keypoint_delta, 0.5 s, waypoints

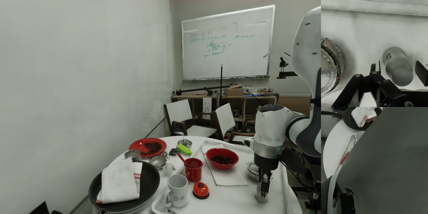R 372 498 513, 0 100 0, -50 0 -87, 56. Camera 546, -2 25 97, 100 6 0

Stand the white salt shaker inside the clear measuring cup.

R499468501504501505497501494
